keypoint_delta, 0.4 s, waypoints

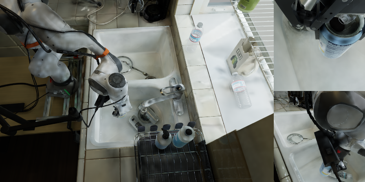R -97 955 365, -5 100 3, -31 1 -95, 66. Camera 931, 0 89 45, 100 0 0

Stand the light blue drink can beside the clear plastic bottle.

R518395392494497505480500520
